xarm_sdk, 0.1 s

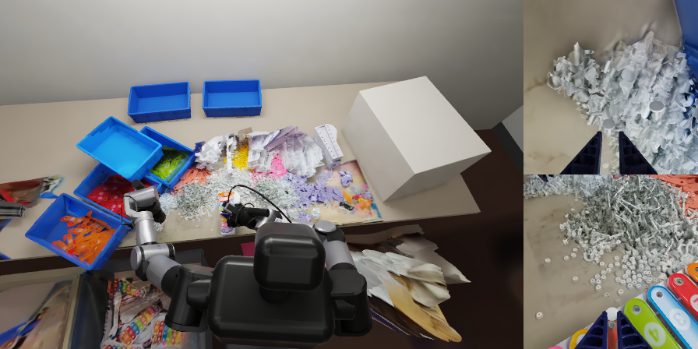R 385 227 61, 27 82 -51, 95 -31 0, 10. L 361 536 36, 3 8 -100, 71 70 8, 16. Camera -49 38 1284, 48 0 -88, 4 -100 2
right.set_servo_cartesian([385.3, 227.3, 60.6, 179.9, -59.4, 72.0])
right.set_gripper_position(79)
left.set_servo_cartesian([361.0, 536.0, 35.7, 175.6, -2.0, 134.5])
left.set_gripper_position(132)

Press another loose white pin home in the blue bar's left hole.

right.set_servo_cartesian([383.7, 225.3, 59.6, 180.1, -59.4, 71.7])
right.set_gripper_position(0)
left.set_servo_cartesian([359.7, 536.8, 30.4, 175.8, -2.1, 134.4])
left.set_gripper_position(138)
